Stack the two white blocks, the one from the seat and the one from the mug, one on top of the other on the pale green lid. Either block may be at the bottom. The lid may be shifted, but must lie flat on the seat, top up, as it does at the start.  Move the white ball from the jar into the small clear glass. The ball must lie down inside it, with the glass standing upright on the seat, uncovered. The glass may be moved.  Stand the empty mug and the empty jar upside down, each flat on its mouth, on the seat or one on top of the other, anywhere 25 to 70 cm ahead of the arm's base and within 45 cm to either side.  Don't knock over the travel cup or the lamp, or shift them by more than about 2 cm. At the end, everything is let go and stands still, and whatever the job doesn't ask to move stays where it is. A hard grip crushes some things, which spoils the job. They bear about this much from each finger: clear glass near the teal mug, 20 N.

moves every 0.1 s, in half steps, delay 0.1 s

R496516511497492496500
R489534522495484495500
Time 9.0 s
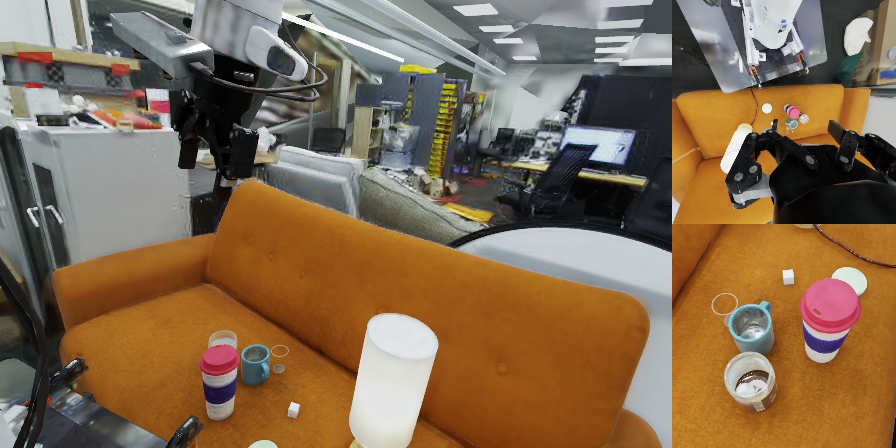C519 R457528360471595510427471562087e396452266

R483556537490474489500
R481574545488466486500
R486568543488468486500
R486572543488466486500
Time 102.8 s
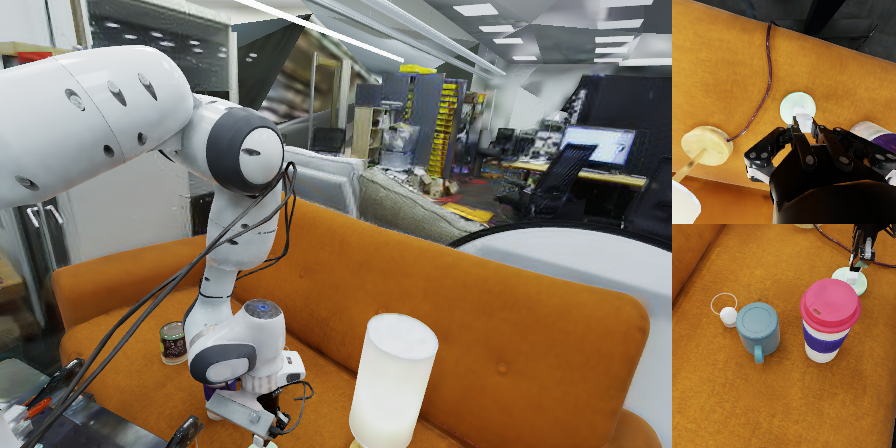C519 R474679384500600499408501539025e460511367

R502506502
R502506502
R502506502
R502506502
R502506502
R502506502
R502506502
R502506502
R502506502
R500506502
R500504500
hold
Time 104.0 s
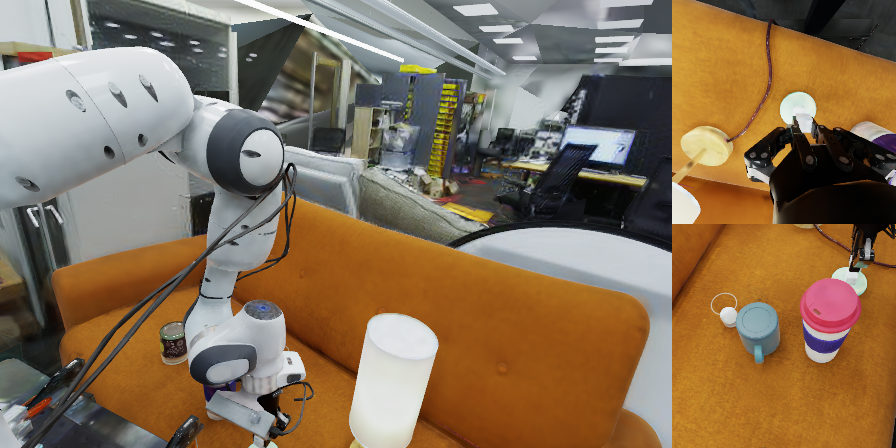C519 R474679384500600499408501539024e461511367

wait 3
R500504500
R500512500
R500518500
R500522500
R502522500
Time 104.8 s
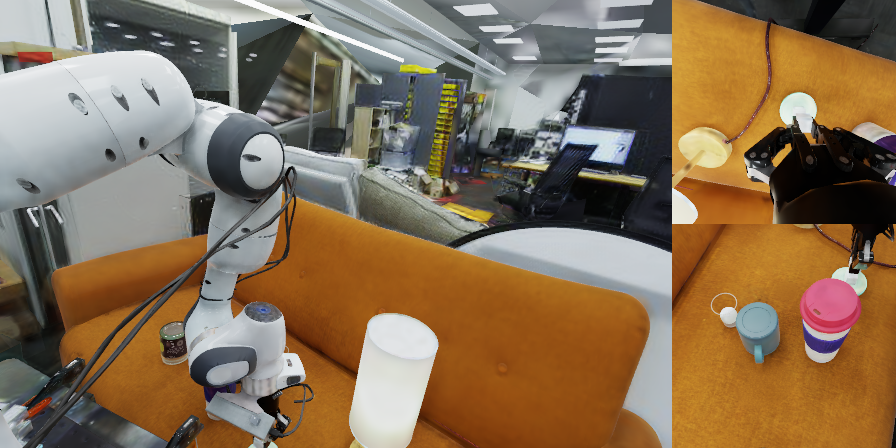C519 R474681384500600499408500539024e461513367

R502520500
R502520502
R502516502
R502514502
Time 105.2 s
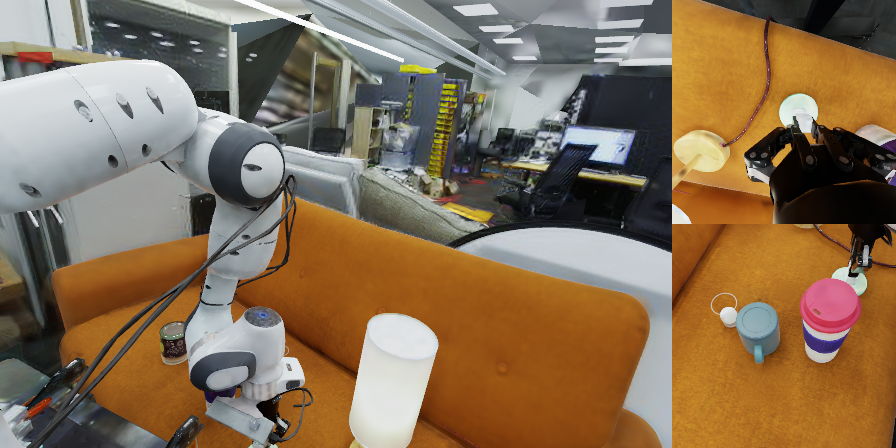C519 R474684384500600499408500539024e461516367

R502510500
R502506500
hold
hold
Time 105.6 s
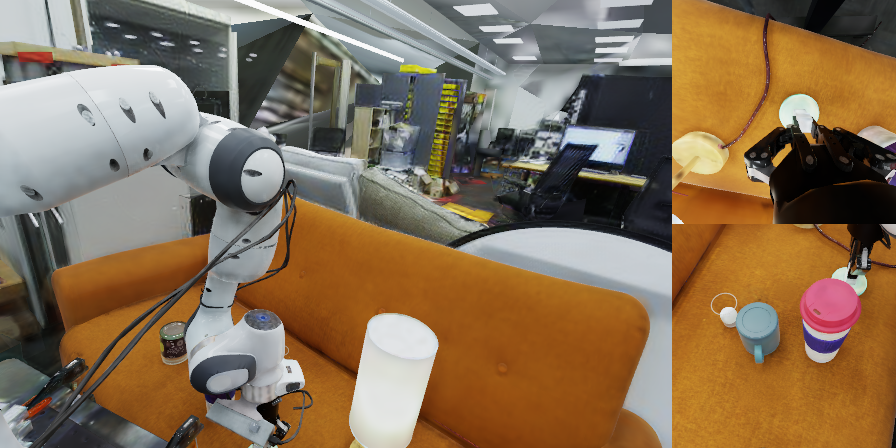C519 R474685384500600499408501539024e461517367

hold
hold
R502500500500498500521
R500500500500498500521
R500500500500498500521
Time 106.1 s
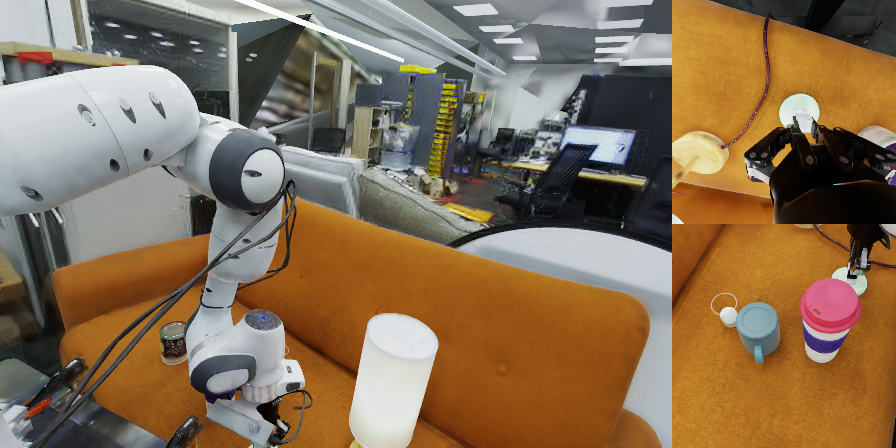C519 R474685384500600499408501539031e461517368

R500500500500500500515
R500500500500500500506
hold
hold
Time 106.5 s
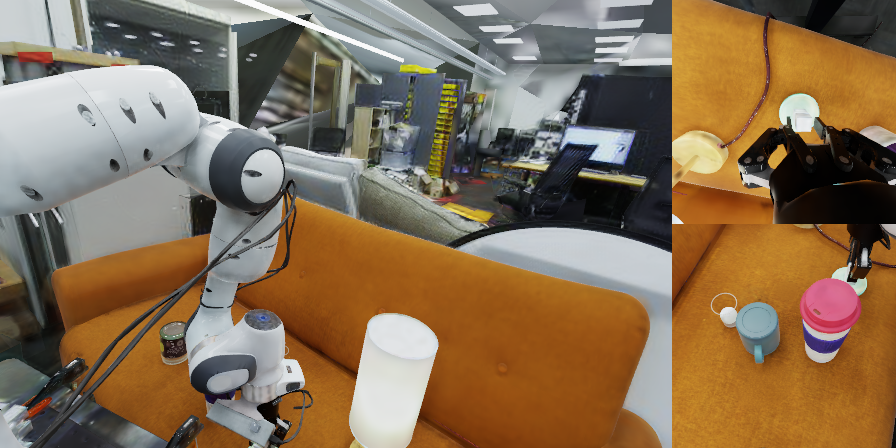C519 R474685385501600500408501538046e461516367

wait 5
R500488500
R500478500
R500450498
R498424498
R495392497
R493368495
R491368491
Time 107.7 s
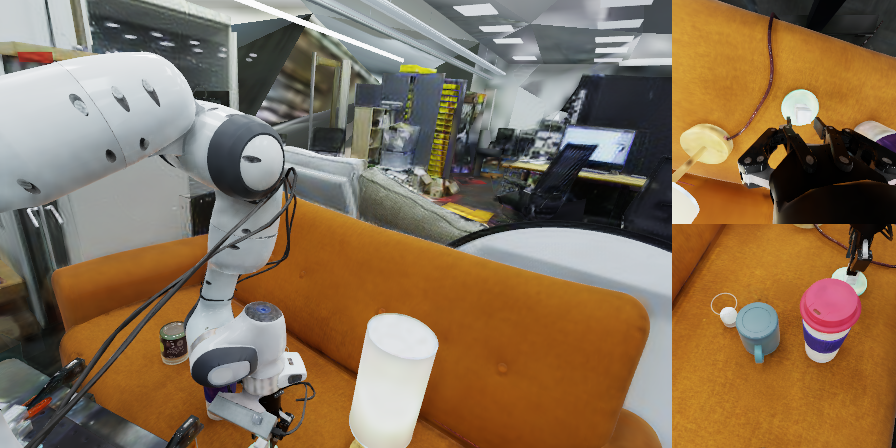C519 R476677386502600501407502538046e460509367

R484376488
R482410485497502507500
R479440483495502507500
R479464483495504505500
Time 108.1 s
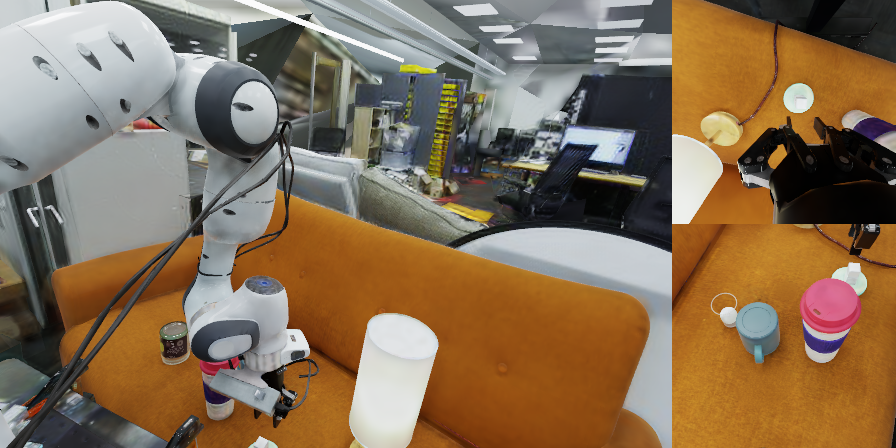C519 R477664386502600502407502537046e458498365

R482478485495504505500
R484482486497504505500
R486482490497504505500
R489482494
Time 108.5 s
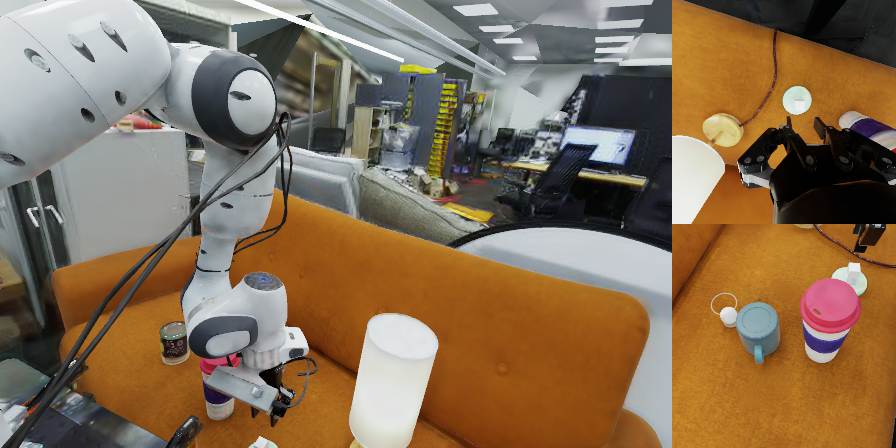C519 R475663385501600500408501538046e458495364

R492484499
R494490501
R498496500
hold
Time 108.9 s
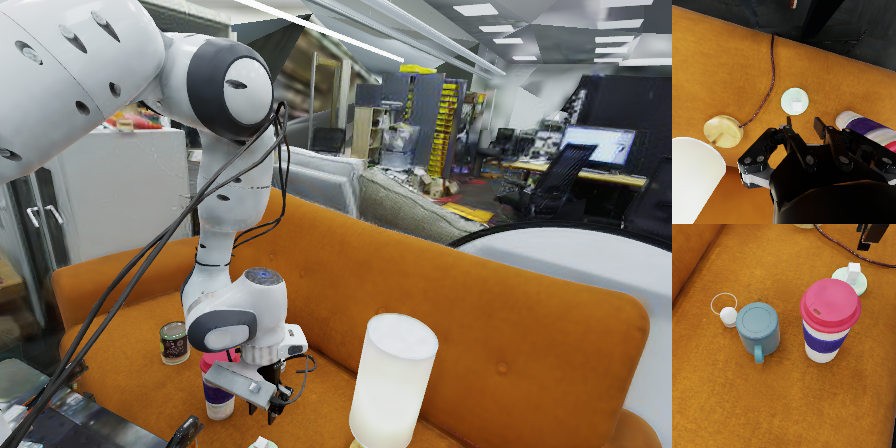C519 R474660385500600500408500539046e457493364

R502504498
R504506499
R504506499
R504506499
R502506502
R502506502
R502506502
R502506502
R502506502
R502504502
R502504502
R502504502
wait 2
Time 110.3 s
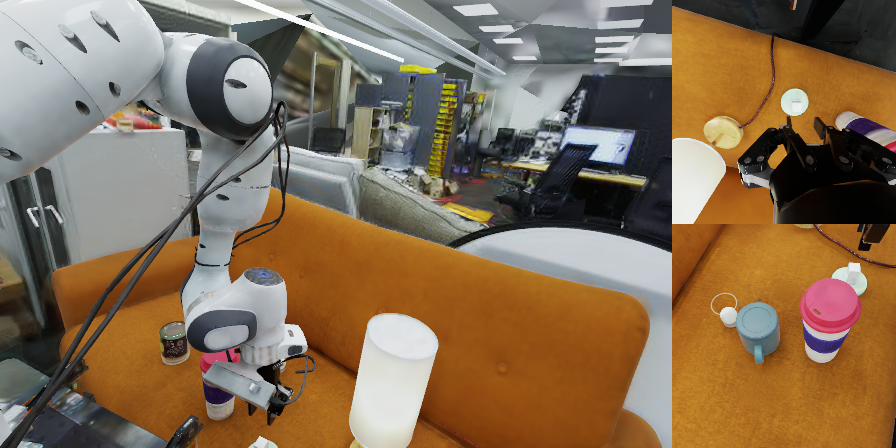C519 R474661384500600500408500539046e457493364

hold
hold
hold
hold
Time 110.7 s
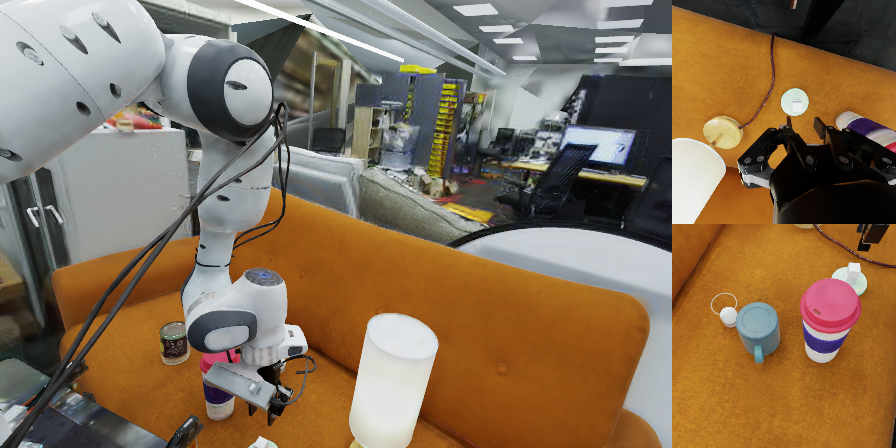C519 R474661384500600500408500539046e457493364

hold
hold
hold
hold
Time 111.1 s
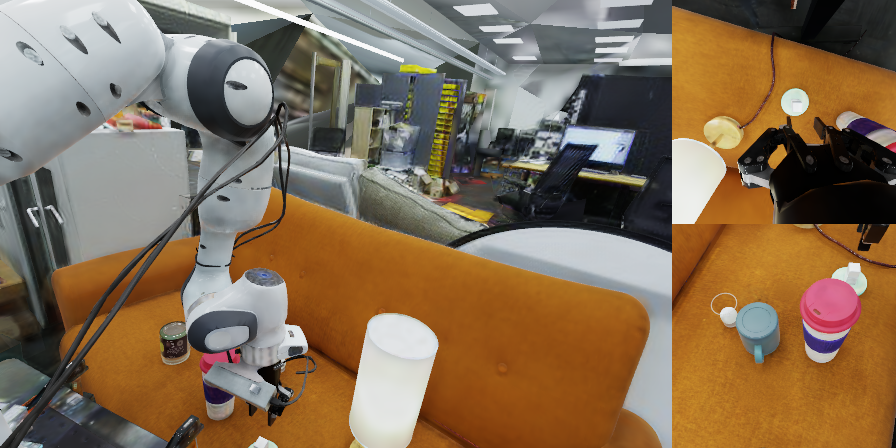C519 R474661384500600500408500539046e457493364

hold
hold
hold
hold
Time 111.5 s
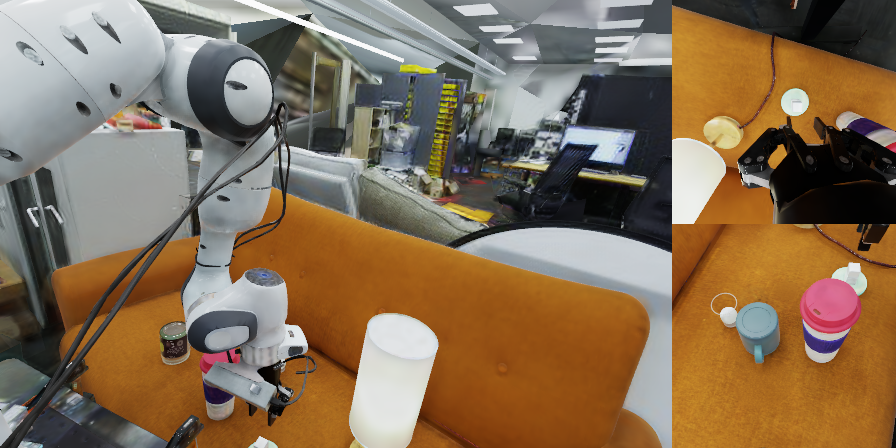C519 R474661384500600500408500539046e457493364

done
